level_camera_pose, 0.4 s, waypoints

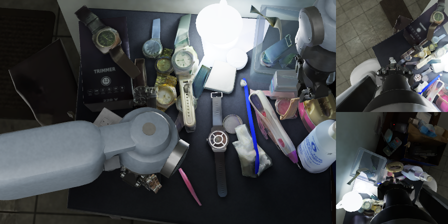R 267 967 336, 3 100 -7, 23 -8 -97, 11. L -54 1011 196, -7 100 4, 53 0 85, 33. Camera 1101, 0 95 30, 100 0 0
R567742334503600493523492403011 L486753299493600504553500585033

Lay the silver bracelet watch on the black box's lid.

R539751329501600498514498401009 L476741325493600506539498592022
